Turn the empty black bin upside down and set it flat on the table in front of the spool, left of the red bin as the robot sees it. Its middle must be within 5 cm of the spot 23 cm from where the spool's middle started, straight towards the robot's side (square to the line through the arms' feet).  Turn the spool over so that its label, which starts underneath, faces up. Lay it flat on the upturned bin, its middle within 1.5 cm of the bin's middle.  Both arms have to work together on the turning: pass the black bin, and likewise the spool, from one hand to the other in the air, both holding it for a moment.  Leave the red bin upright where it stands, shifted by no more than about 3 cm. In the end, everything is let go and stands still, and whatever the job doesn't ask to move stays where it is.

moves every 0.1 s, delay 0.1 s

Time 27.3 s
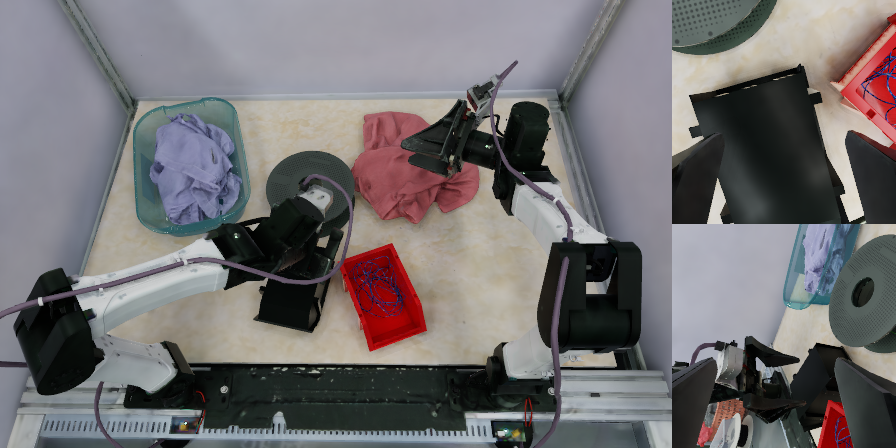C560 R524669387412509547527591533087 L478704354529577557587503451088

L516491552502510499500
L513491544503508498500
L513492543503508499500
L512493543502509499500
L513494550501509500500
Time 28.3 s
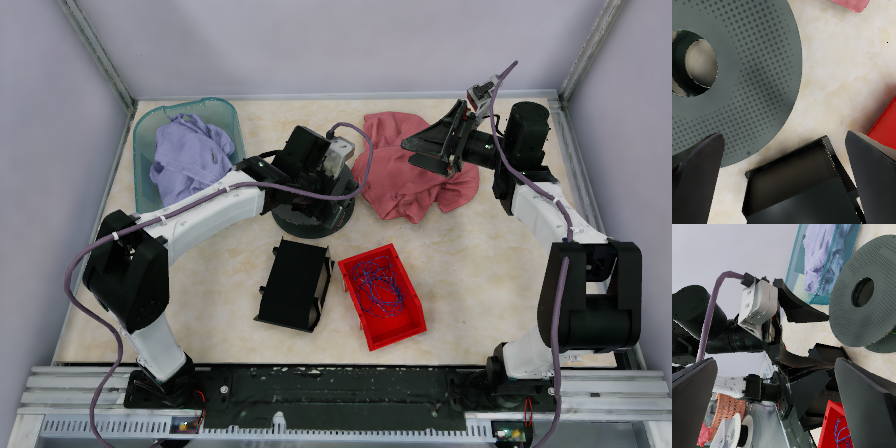C560 R524669387412509547527591533087 L486705381536582545578500437088

L501498523502504501500
L500498519502503501500
L501496518502502500500
L501495518503502500500
L500495518503501500500
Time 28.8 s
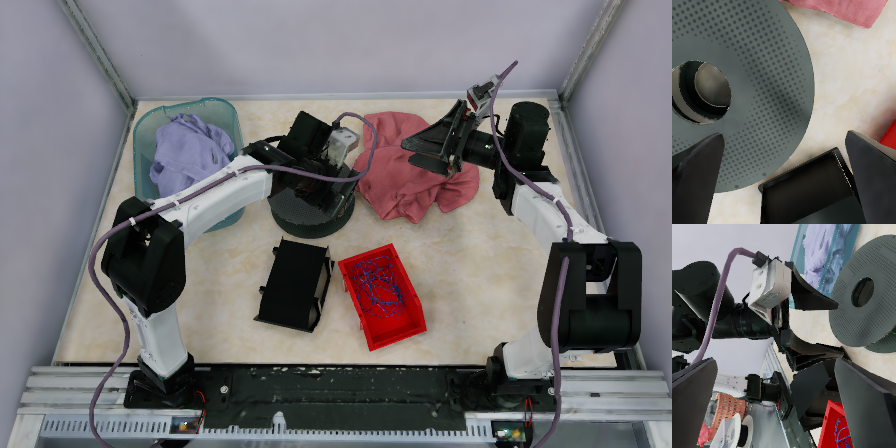C560 R524669387412509547527591533087 L487706386537583541575500434088

L500496518503501500500
L500496516503501500500
L499496513503500500500
L498496511503500500500
L499495510504500500500
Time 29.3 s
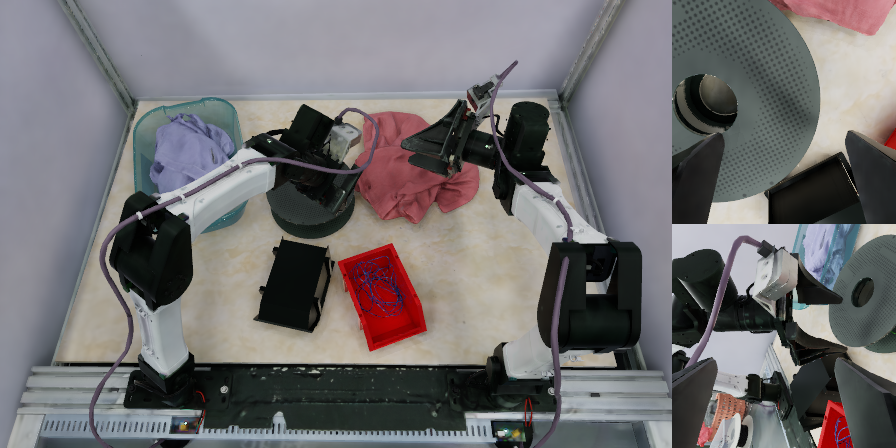C560 R524669387412509547527591533087 L487706389537584540574499433088

L499495511504500499500
L499495511504499499500
L499495510504499499500
L501495509504499499500
L502496507504500499500
